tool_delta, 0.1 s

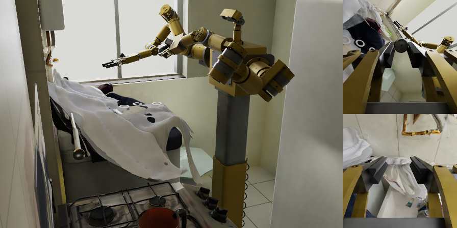R -433 492 2276, -85 17 -50, -50 5 86, 47. L -46 316 1824, -46 33 82, 40 -75 53, 27. Camera 854, 0 34 94, 100 0 0

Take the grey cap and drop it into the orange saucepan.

R499467524506501506499 L500500500500500500473
